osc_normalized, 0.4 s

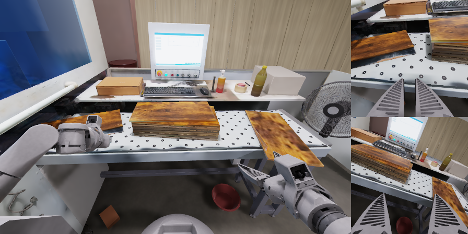R 118 -274 220, 92 -3 -38, 10 -94 33, 119. L 337 371 129, 73 17 -67, 15 -98 -9, 27. Base. Camera -225 23 615, 85 -1 -52, -1 -100 0

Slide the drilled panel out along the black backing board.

[0.000, 0.000, 0.000, 0.000, 0.000, 0.000, -0.98, 0.243, 0.139, -0.145, -0.114, 0.163, 0.178, 0.71, 0.000, 0.000, 0.000]
